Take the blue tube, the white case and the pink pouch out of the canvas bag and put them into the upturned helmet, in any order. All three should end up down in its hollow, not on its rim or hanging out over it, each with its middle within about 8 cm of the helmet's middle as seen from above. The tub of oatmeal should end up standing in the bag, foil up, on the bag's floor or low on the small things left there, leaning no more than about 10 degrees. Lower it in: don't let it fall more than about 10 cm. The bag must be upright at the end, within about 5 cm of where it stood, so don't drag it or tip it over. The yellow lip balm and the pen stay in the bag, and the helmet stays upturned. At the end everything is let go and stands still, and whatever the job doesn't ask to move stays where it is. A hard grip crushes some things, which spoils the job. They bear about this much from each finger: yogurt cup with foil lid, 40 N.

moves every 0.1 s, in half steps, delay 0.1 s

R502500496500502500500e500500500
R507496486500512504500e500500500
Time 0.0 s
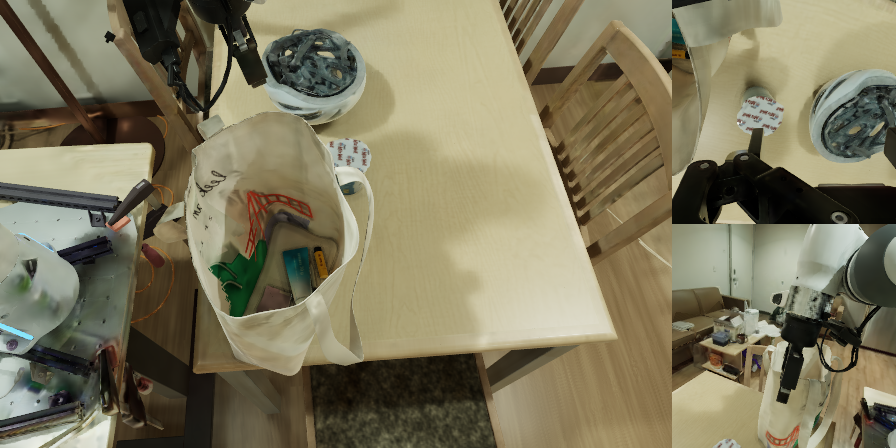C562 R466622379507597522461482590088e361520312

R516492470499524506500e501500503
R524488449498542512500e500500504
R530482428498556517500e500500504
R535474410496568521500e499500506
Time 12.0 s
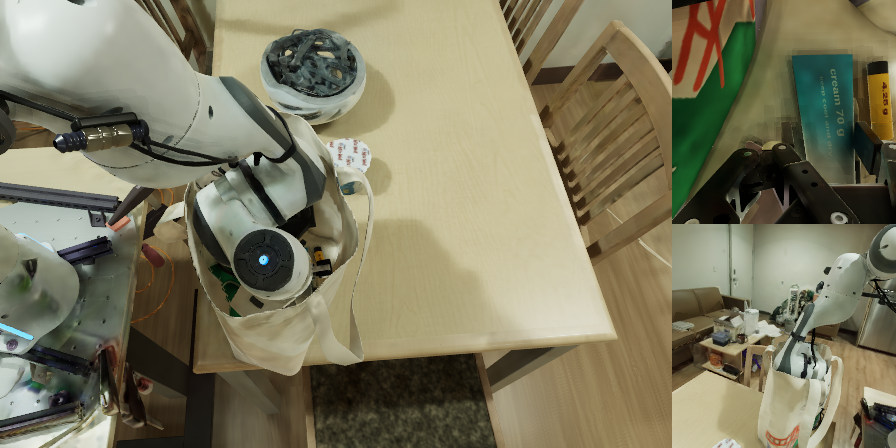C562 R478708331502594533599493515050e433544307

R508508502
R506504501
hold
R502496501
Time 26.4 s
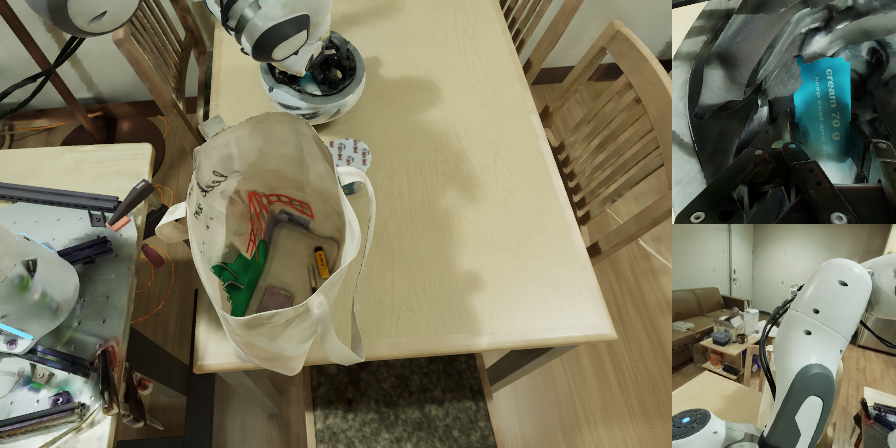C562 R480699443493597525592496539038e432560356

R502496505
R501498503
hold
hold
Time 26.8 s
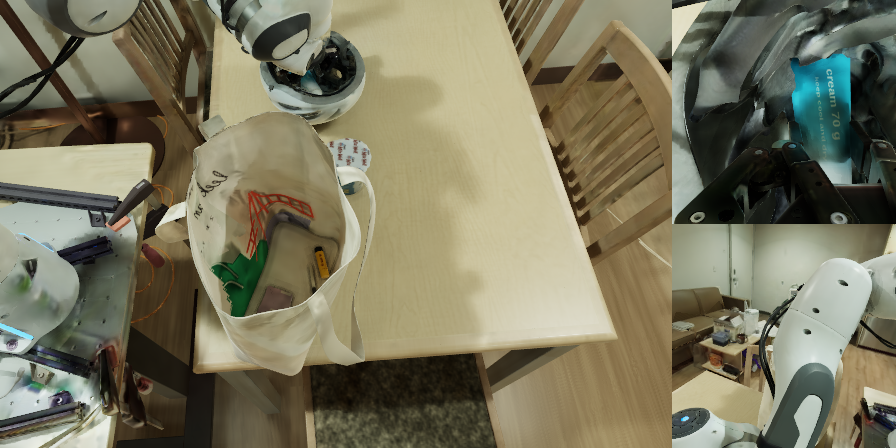C562 R480698443493596526592496539038e432560356

hold
R498500499499500502517
R498500499499500502517
R498500499499500502517
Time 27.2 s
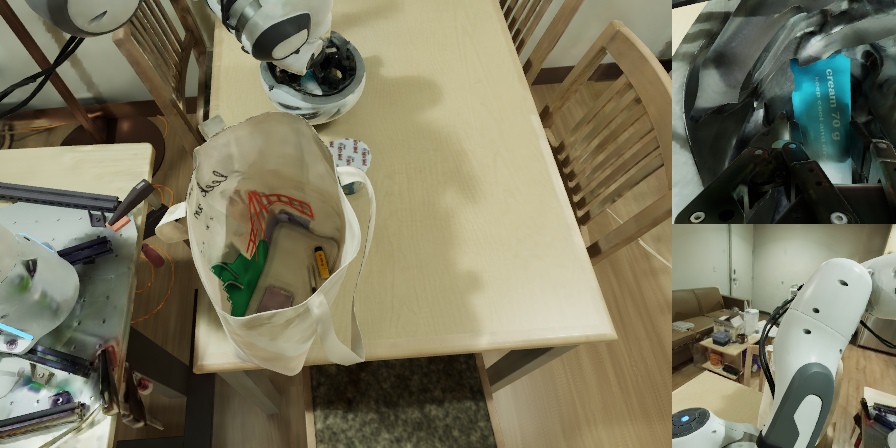C562 R480698443493596526592496539044e432560356

R498500499497500501511
hold
hold
hold
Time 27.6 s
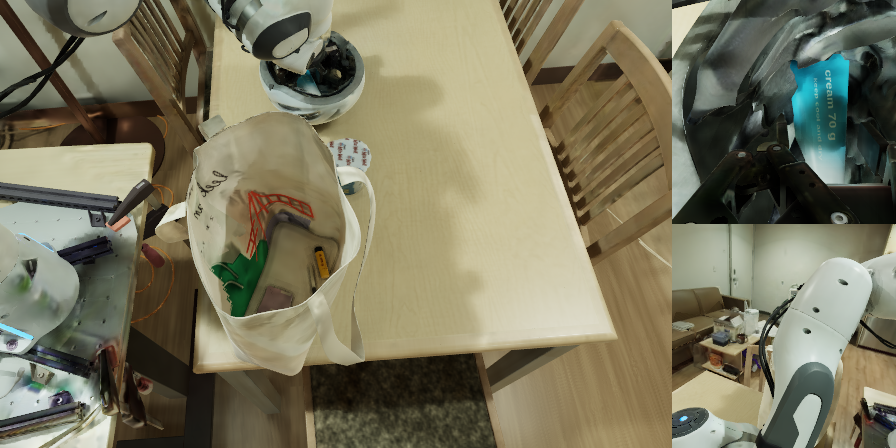C562 R480698443493596525592497539056e432560356

hold
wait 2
R504502497
R504502497
hold
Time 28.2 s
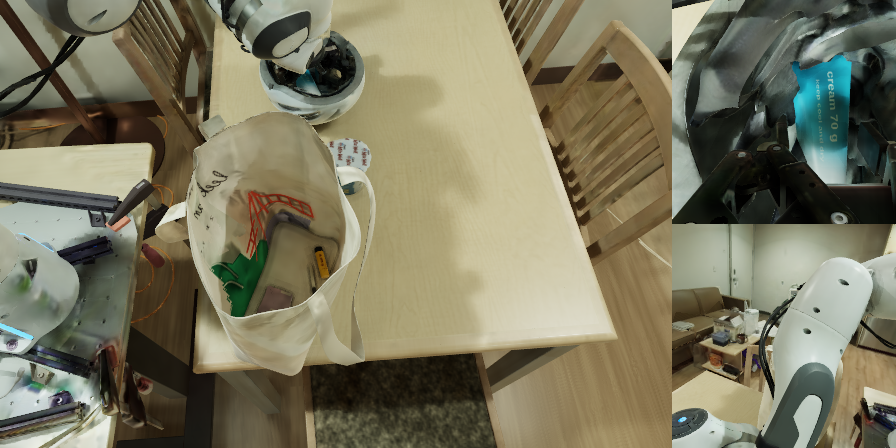C562 R480698443493597525592497539056e432560356

hold
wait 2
R498480504500498496500
R496458507499496493500
R487416507499488484500
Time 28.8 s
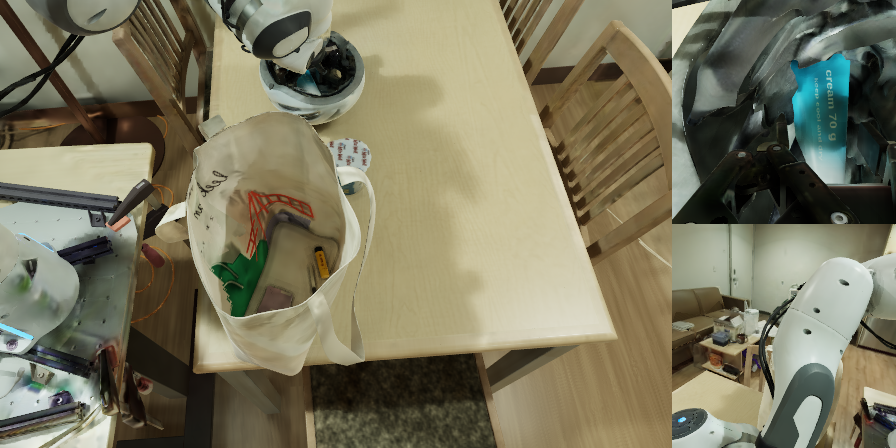C562 R480697444493597525592496540056e430559357

R480376503498482474500
R476358485497472467500
R473356466496466464500
R479374444495462461500
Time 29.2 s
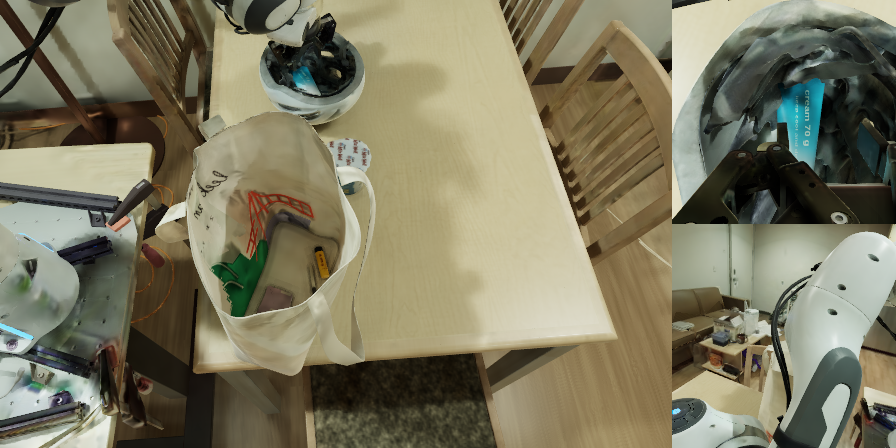C562 R480681448503597525585485550056e424551356

R489392434495458461500
R497412427494456459500
R500424426493454461500
R500432426491452461500
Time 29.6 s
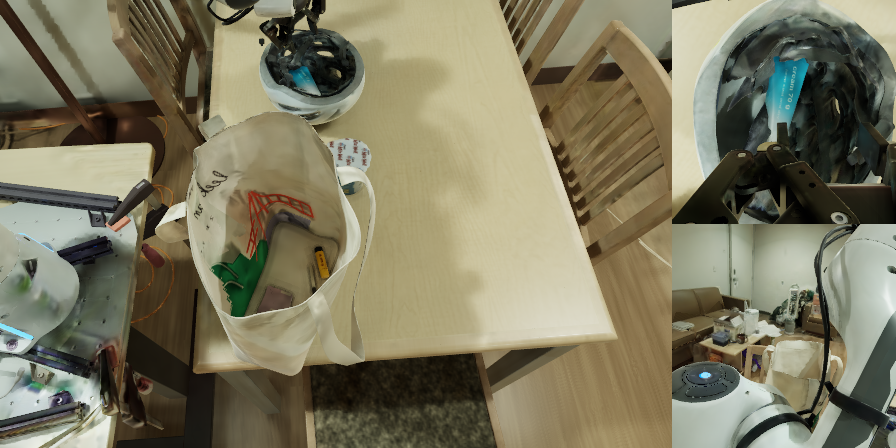C562 R481667442516596523571472565056e415540351

R499436428491450461500
R499436428490450463500
R496438428487450464500
R493440427486448466500
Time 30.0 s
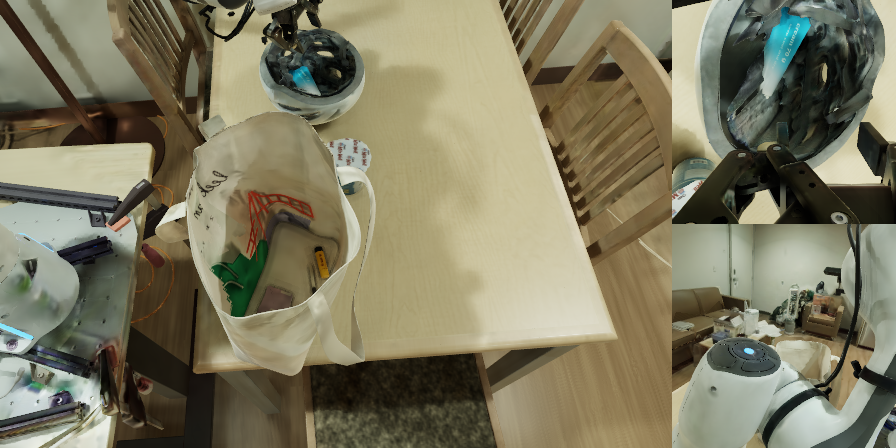C562 R485658434528593522549466580056e408533346

R491442426483448467500
R488442424483448467500
R485444425483448468500
R480444425482448470500
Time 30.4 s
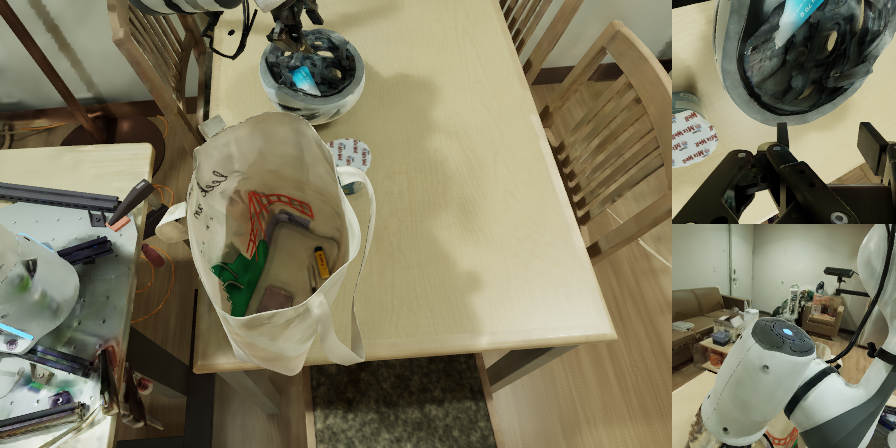C562 R488650423540589520522469593056e402528339

R476444425481446472500
R474444424481446472500
R470444424481446472500
R469444421478446473500
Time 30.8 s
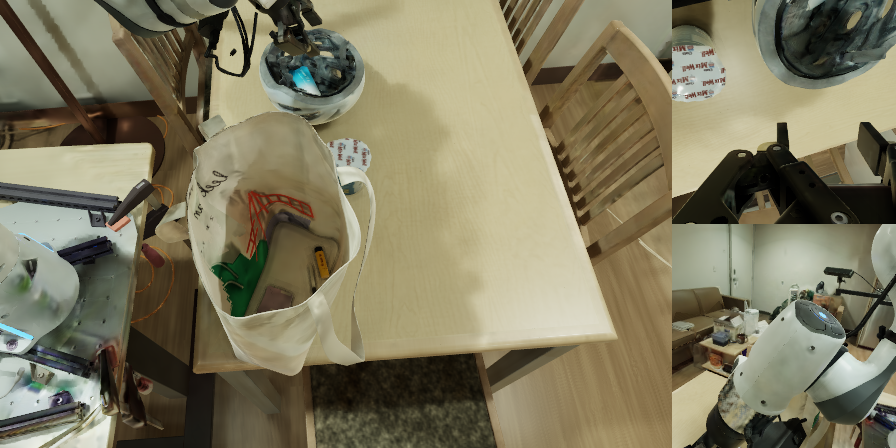C562 R489643415547586520500477597056e397524333

R466444422478446473500
R466444422477446475500
R466444422475446474500
R464444421474448473500
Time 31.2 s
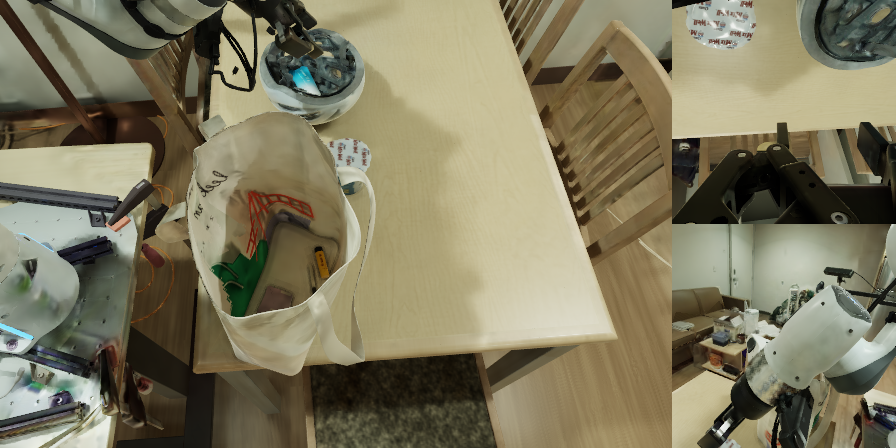C562 R489635405554581521476491597056e390521325

R464446421474448473500
R463446423471450474500
R463448423468450475500
R462450426468452475500
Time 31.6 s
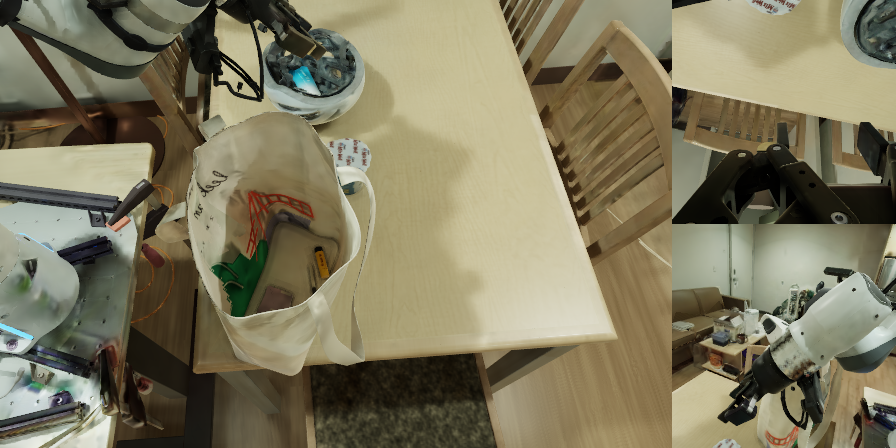C562 R489627394561576521457509590056e381519317

R462452426466452474500
R462456426467452472500
R463458424465452471500
R463462424467452472500
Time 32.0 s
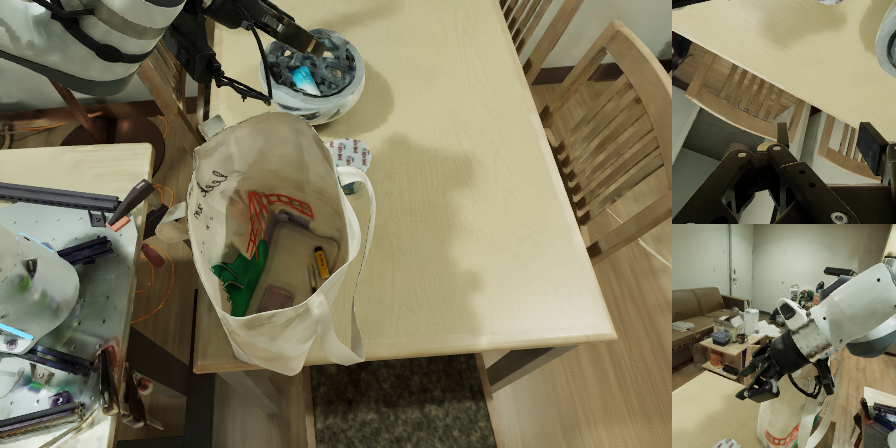C562 R489618383569570521443533575056e372519310

R463464423466452474500
R461468419468450475500
R460472416468450475500
R458476411468450479500
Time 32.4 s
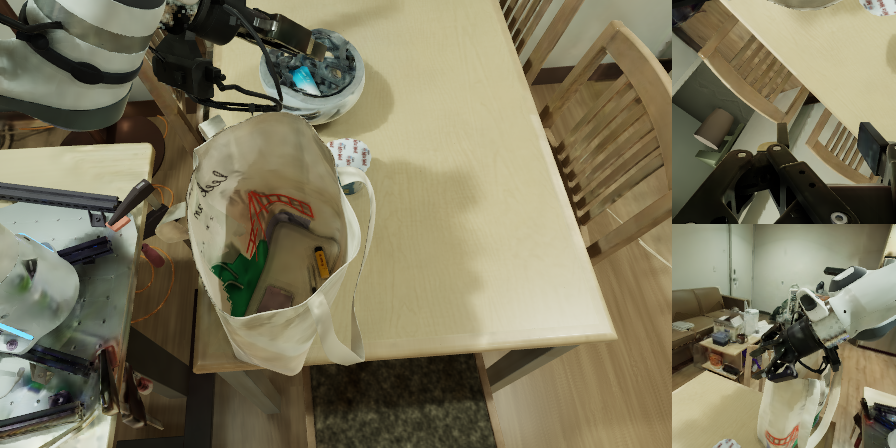C562 R489613372573564524437551558056e365520305

R456478412471452483500
R453486433479460489500
R454492431477462493500
R453496431474460493500
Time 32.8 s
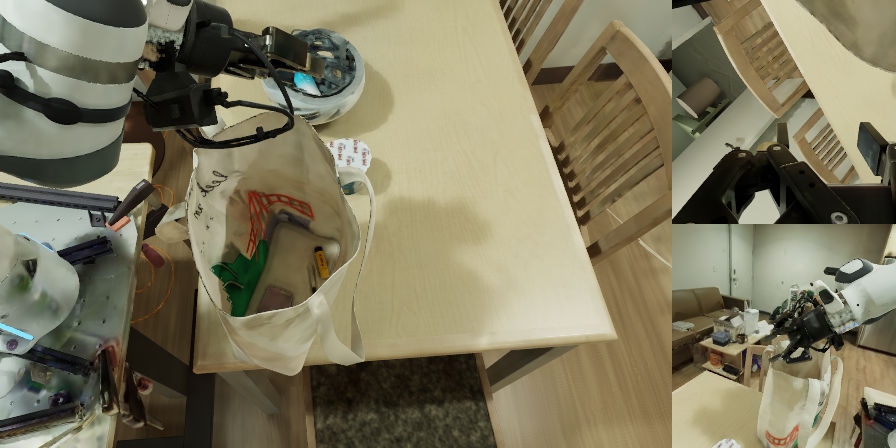C562 R488609358574561528433562541056e361521299

R453500433474462493500
R458502424471462492500
R462502422468462492500
R464502430470464493500
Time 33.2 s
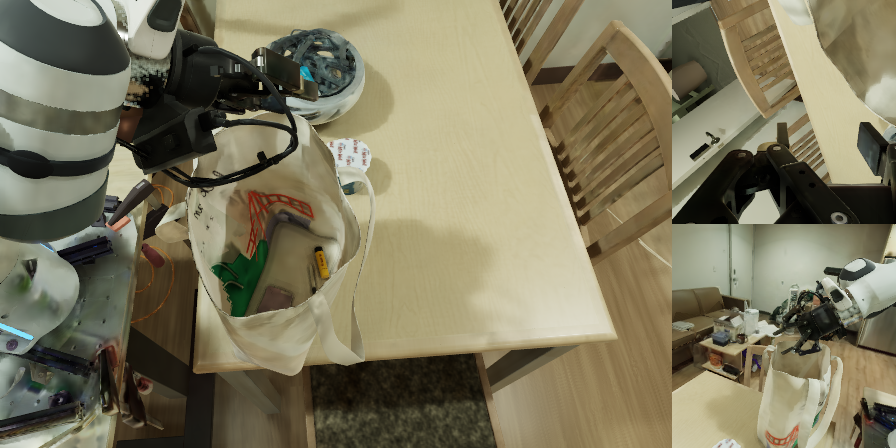C562 R486609346573562530432569523056e357522295

R467502438471468494500
R468504449475470496500
R468506461477472497500
R469506468480474499500
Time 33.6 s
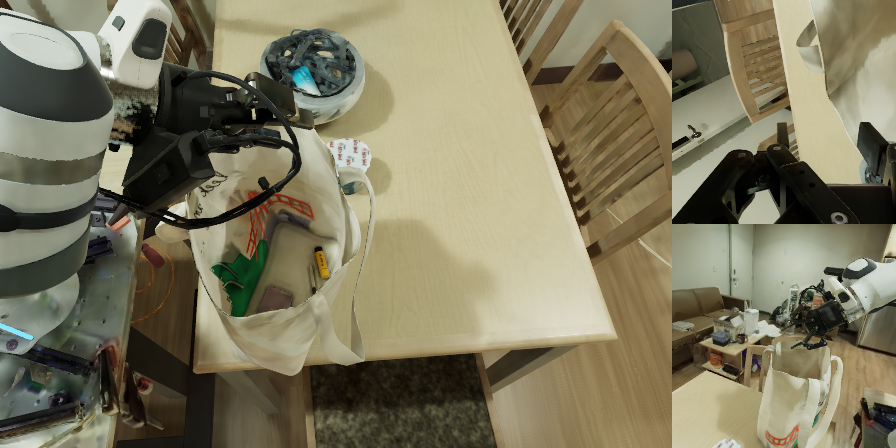C562 R486609336572563529433573508056e356523294

R470504475483478498500
R471504487487480500500
R469504491488482501500
R468502492490482502500
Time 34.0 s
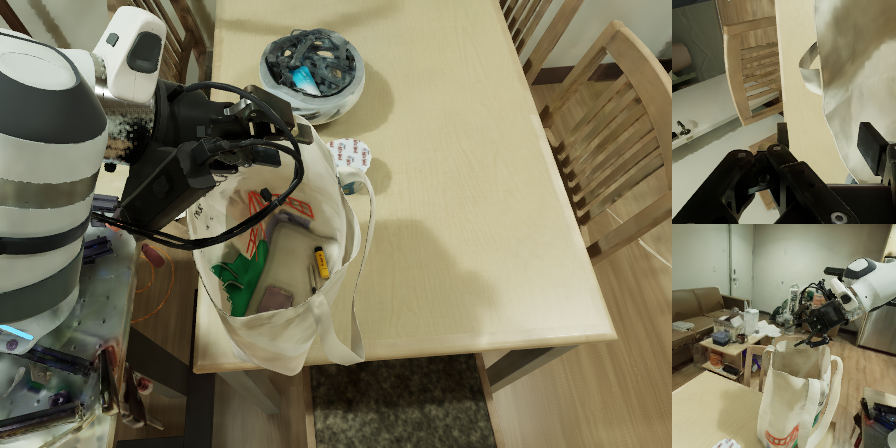C562 R486610331572564528434575500056e356523293

R467502490490482502500
R468502488488482501500
R470504489490482502500
R469502495492484503500
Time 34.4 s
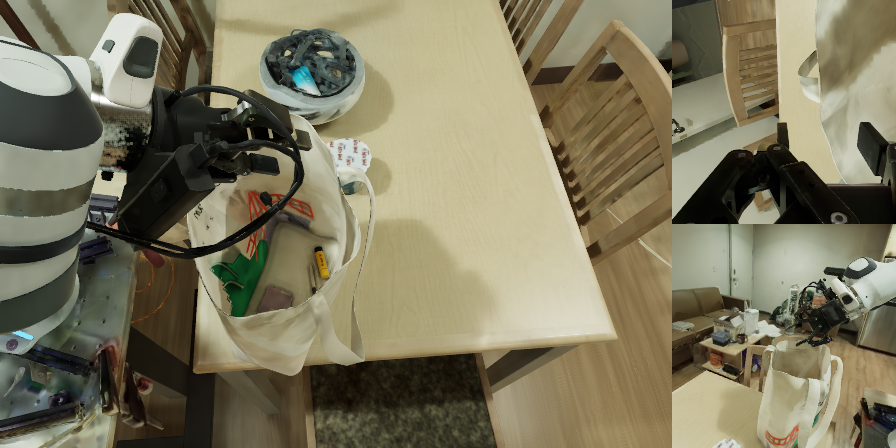C562 R485610329572564527434575496056e355523293

R470502501494484503500
R470502505496486503500
R471502508496486503500
R470504509496486503500
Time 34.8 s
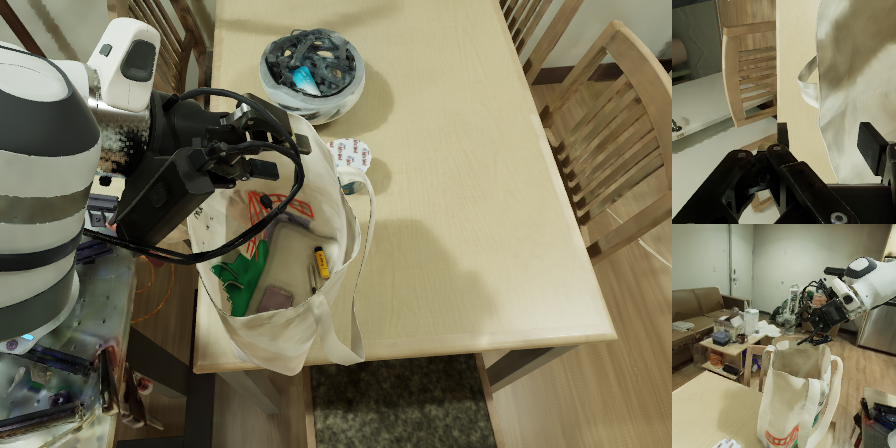C562 R485610328572564527435575494056e355523293

R470504509496486503500
R474502507498490504500
R480500503499494502500
R488500501
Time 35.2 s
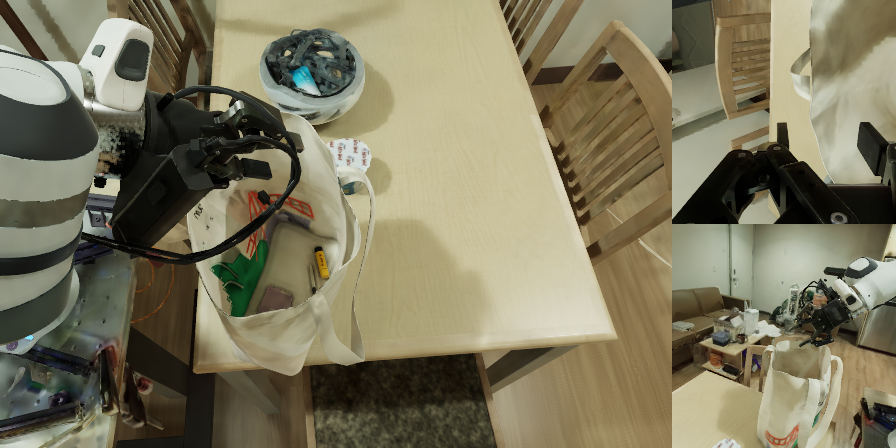C562 R482610329569566530434574491056e355524293

R494500503
R495502504
R495504504
R498504504
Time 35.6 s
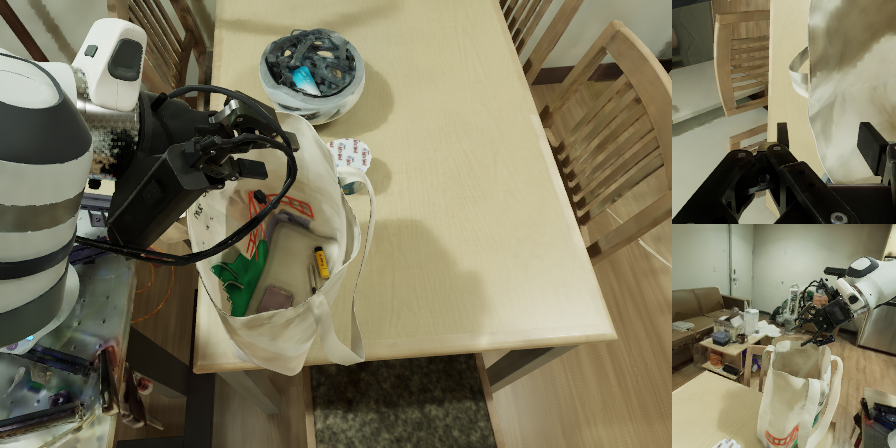C562 R482610329569566531434574490056e354524294

hold
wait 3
R511520501497500505500
R519542503494500511500
R522572505488498519500
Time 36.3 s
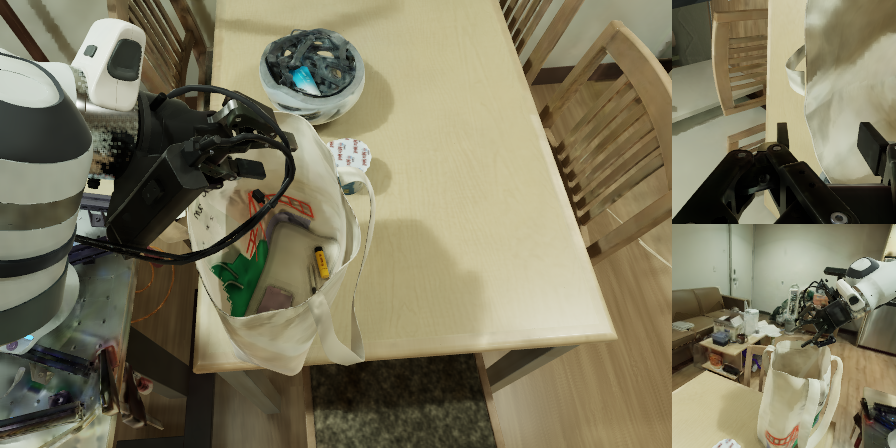C562 R481611329568566530433574489056e356523294

R526596507485496524500
R528586508486494522500
R532588508485492524500
R536592505484492526500
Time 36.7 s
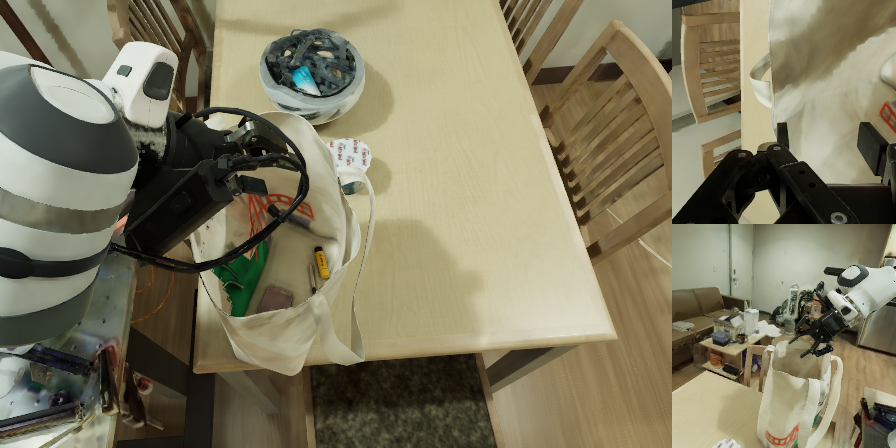C562 R481623330561575527426566484056e365521298

R533570501487494520500
R531576500486494522500
R531582500487492525500
R528572503488492523500
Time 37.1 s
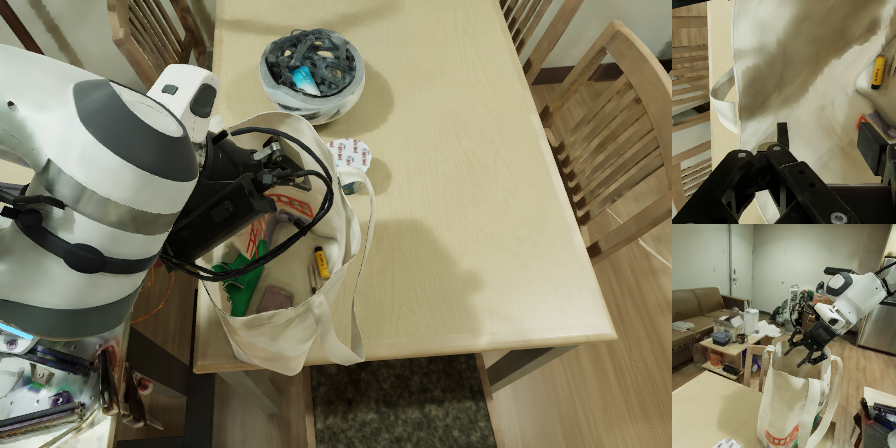C562 R483634329553581523421558479056e378520303

R527582500487492525500
R528590499487492525500
R527580500489494521500
R523590499489494521500
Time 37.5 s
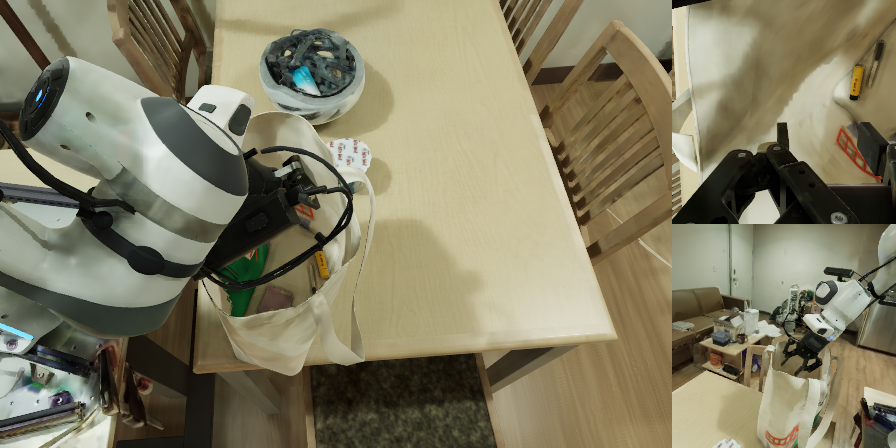C562 R485646328544588518416547474056e392521310

R522594496487496520500
R520576497490496515500
R516580495488496514500
R515586492486496513500
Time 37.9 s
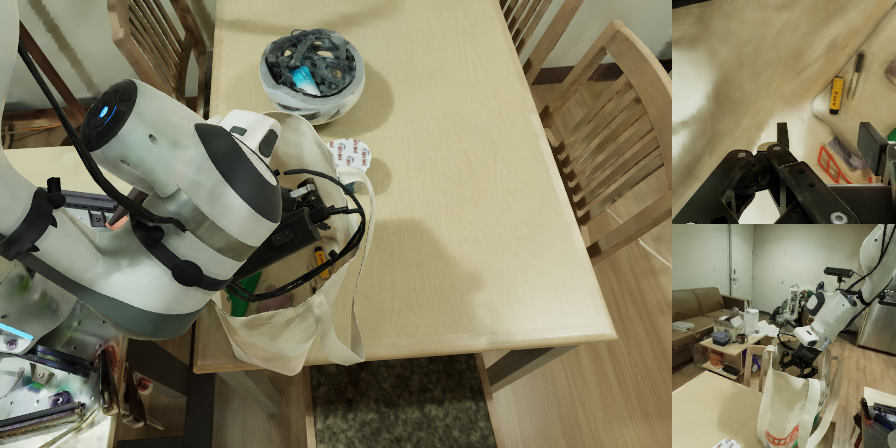C562 R485656327537592514413540472056e401523315

R515570492488498510500
R510578485484498510500
R506586480480498508500
R496586478477498510500
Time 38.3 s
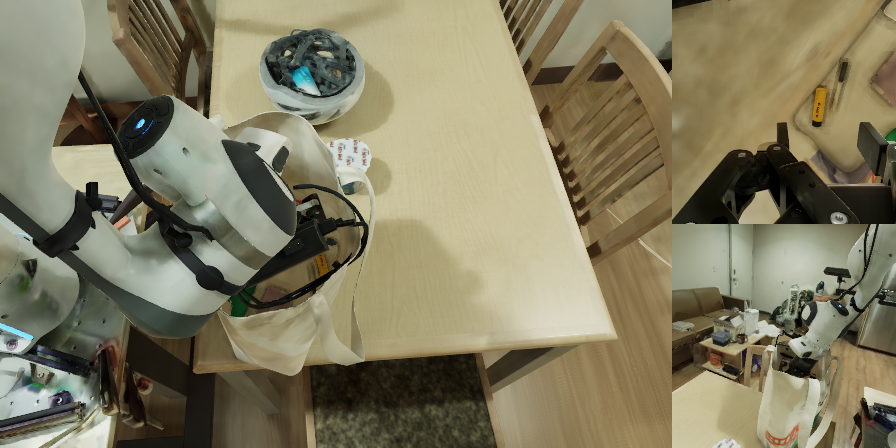C562 R484666325533594509411534470056e409527319

R487584477474496511500
R478576477472492515500
R474566476471490517500
R475558474470486518500
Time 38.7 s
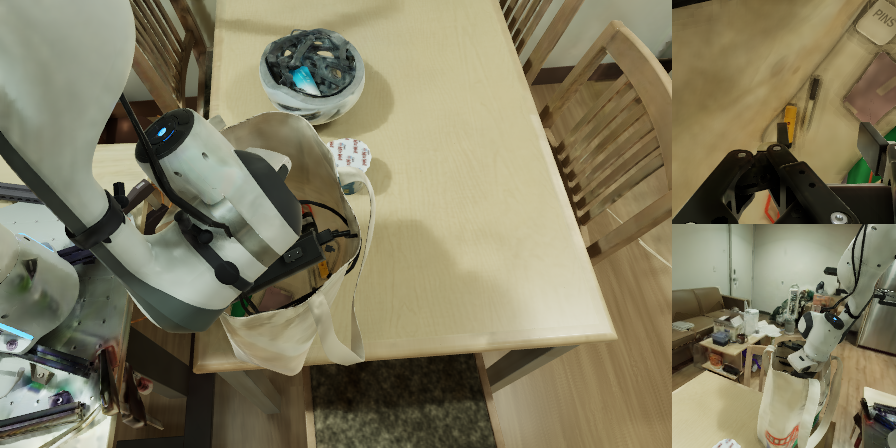C562 R479677322526597499410524464056e415531326

R478552473470482518500
R481550472472474519500
R483546471472470519500
R490542472475466518500
